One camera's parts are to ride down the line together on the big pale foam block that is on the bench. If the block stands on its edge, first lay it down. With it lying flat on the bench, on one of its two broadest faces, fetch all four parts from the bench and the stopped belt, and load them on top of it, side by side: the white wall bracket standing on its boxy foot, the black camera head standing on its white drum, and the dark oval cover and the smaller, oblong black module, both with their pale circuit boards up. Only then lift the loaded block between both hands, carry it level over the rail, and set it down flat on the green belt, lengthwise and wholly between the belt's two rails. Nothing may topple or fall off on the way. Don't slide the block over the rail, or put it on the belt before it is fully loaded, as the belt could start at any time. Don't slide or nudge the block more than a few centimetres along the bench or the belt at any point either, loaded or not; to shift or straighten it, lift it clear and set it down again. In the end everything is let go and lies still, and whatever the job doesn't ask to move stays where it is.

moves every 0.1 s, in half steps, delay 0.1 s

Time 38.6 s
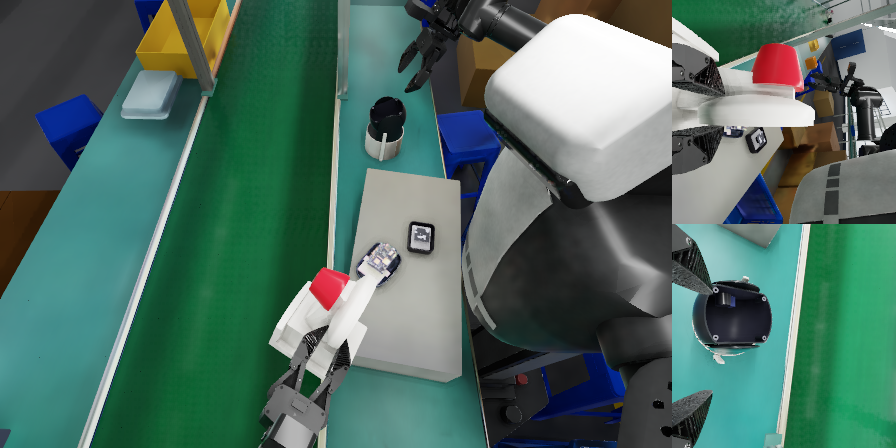C560 R547677478451587495490500600092e627616412 L498651283543527586585519451028e539611184

R498498502 L562490510512492488490
L580494507514492486490
L552494506511496490490
L550502508508492489490
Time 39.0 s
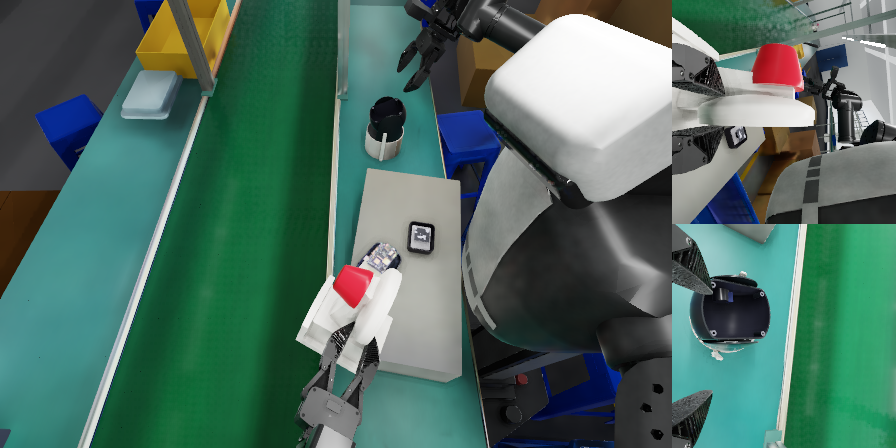C560 R547677478451587496491500600092e626616412 L509650284540518590589516457028e547609180

L559502515510488488490
L581510513512488484490
L554506508508492489490
L550512508504492487490
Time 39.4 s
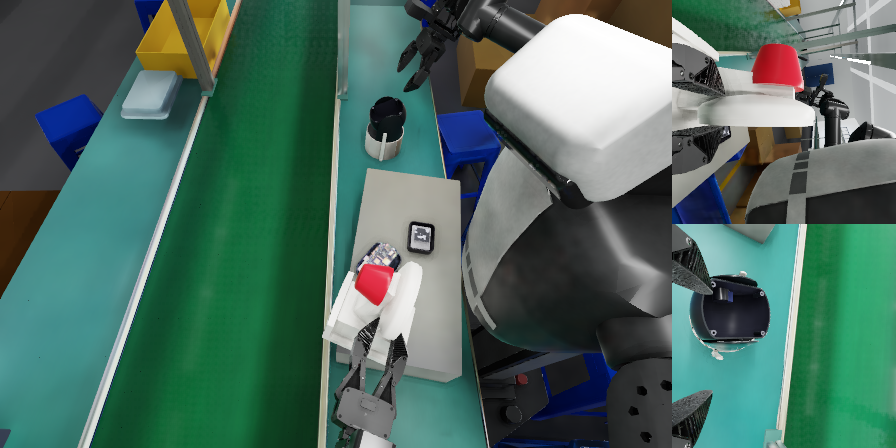C560 R547677479451587496491500600092e626616412 L520651287534509594593512465028e553608177

L555518515506486487490
L570524517508486485490
L550516510506492487490
L532520507505494491490
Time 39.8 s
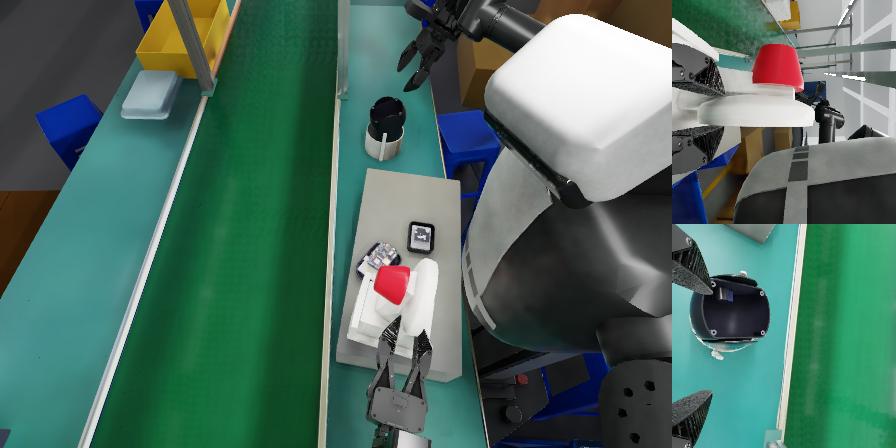C560 R547677479451587496492500600092e626616412 L530655289527504596596505473028e557607175

L522524509503494495490
L524528508501494494490
L517520507501496496490
L515514504503496495490
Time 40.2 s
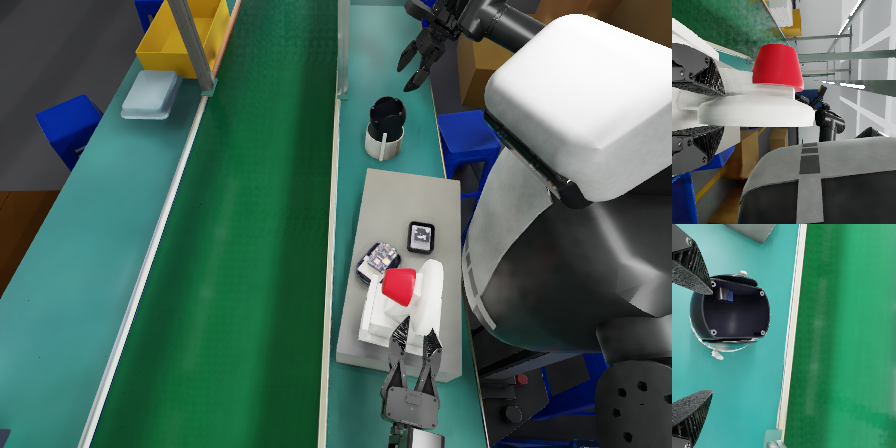C560 R547677479451587496491500600092e626616412 L534660290523502597597502477028e559609176

L511510504
L513510504
L509508505502498498490
L509506503
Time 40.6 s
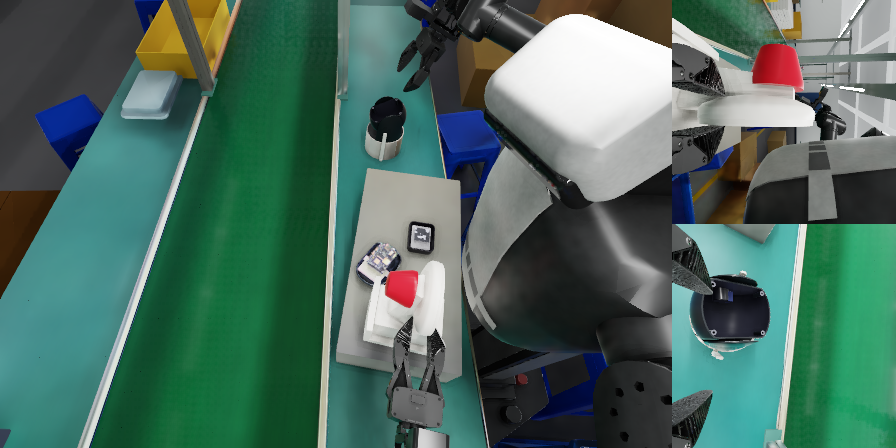C560 R547677479451587496491500600092e626616412 L536663291521501598598501479028e559611176

L509506503
L509506503502498498490e511512502
L507504503e511510502
hold
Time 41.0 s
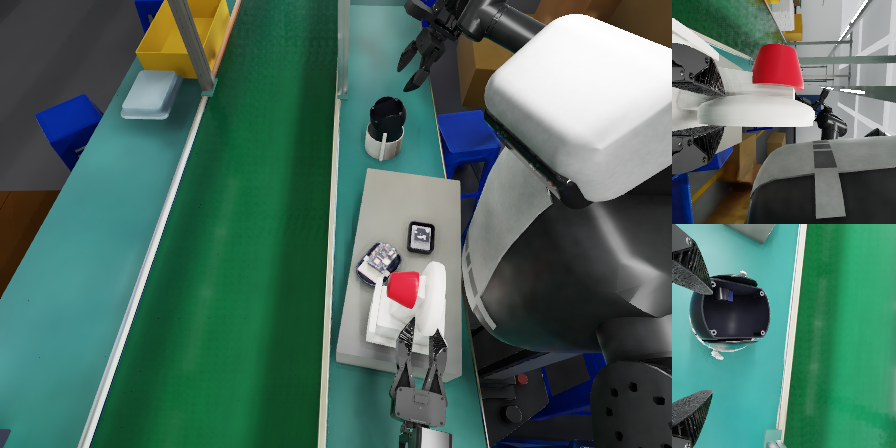C560 R547677479451587496491500600092e626616412 L538664291520501598598500480028e560612177

L498496502
hold
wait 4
L500506502
L502514502
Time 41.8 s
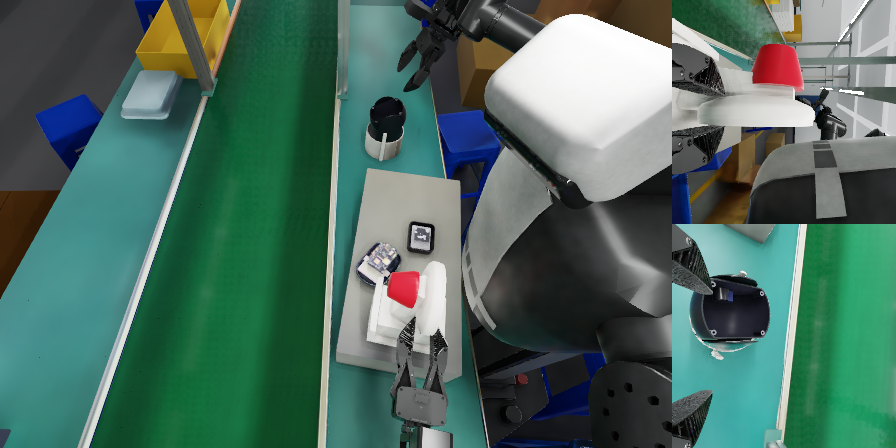C560 R547677479451587496491500600092e626616412 L538664292520500598598500480028e560613177

L502518500
L502518500502500500490
L504518499
L504520501
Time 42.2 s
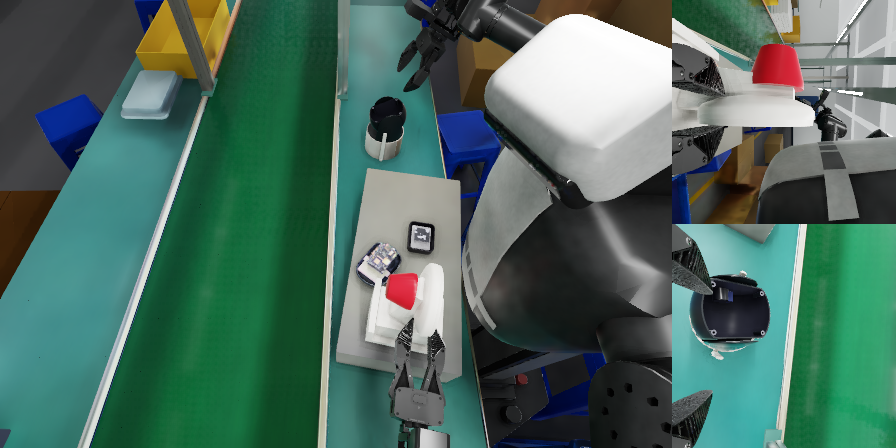C560 R547677479451587496491500600092e626616412 L537667292519499598598500481028e560615178

L504514499
L504508499
L504504499
L504502501
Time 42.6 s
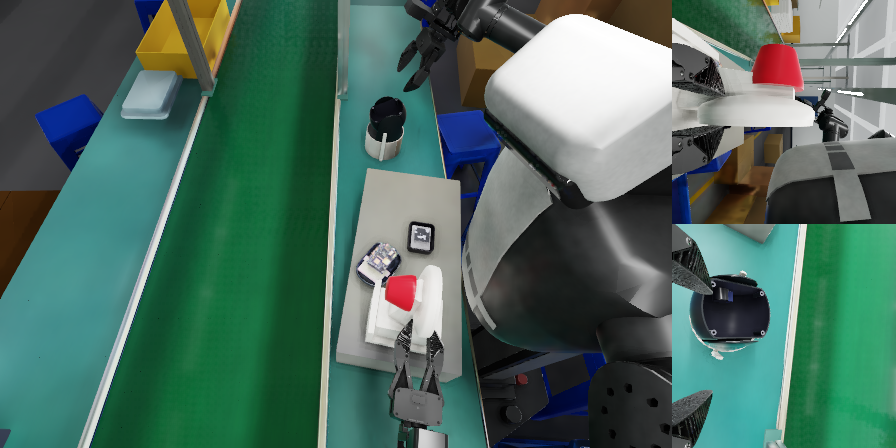C560 R547677479451587496491500600092e626616412 L537669292519499598598500481028e560617179

L504502499
L504502499
hold
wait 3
R484526501500500502460 L500500500500498500523
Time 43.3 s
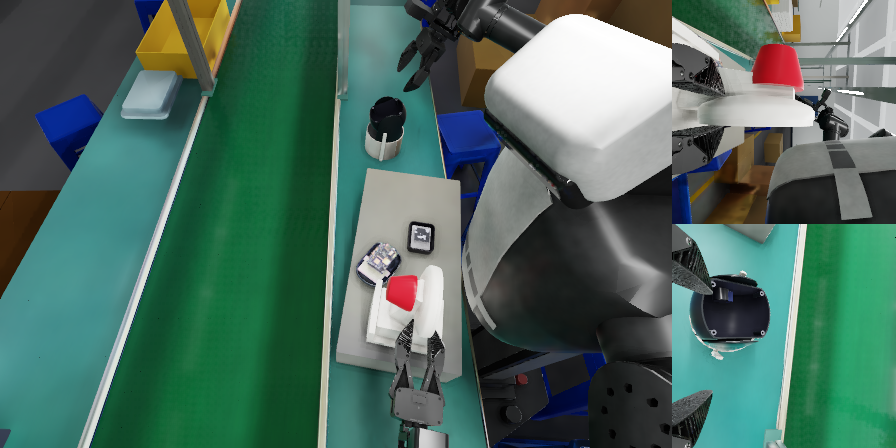C560 R547677479451587496491500600092e626617412 L538669292519499598598500481028e560617179

R470550501500500502460 L500500500500498500523
R473546496498500500460 L502500500500500500520
R481534497498500500461 L497504480500500500509
R484528501500500500475 L494504464
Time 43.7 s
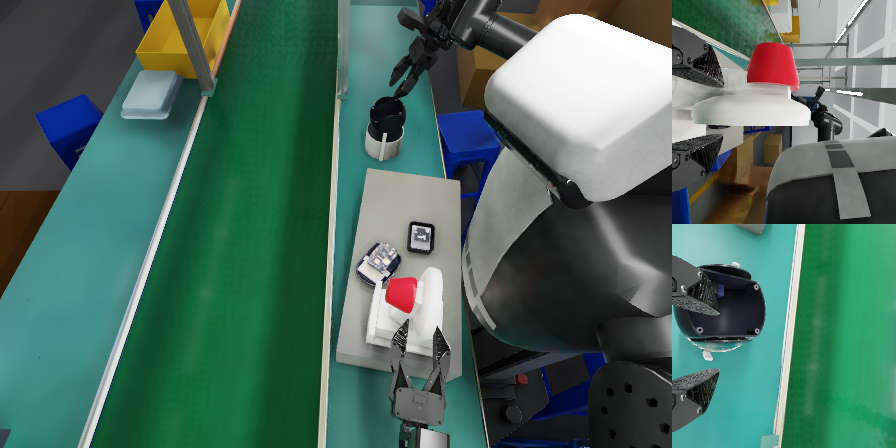C560 R542684479450586496491500600050e624619413 L538669291519498598598500481048e560617178

R489522498498500500485 L491506469
R491514497500500500494 L494504475
R494512499 L494502475
R494512499 L494504475
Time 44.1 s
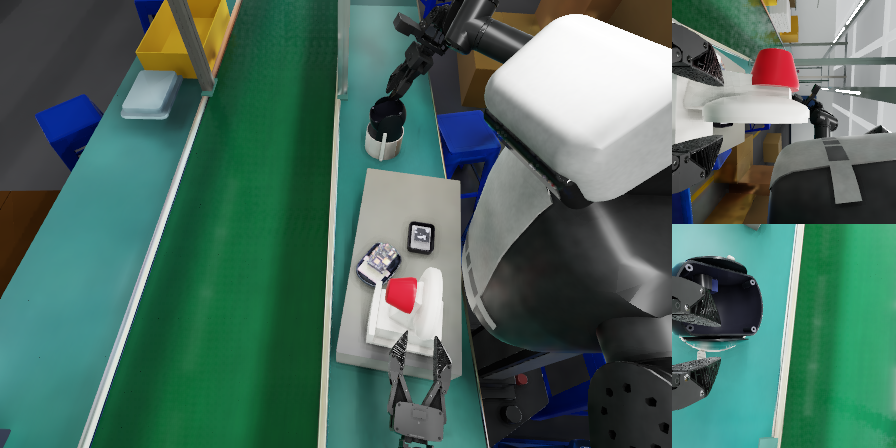C560 R540687479450586496492499600031e622620413 L537669286519498598598501481050e560616178

R496510499 L495504481
R496508501 L495504485
R496506501 L496502486
R496506501 L496502486
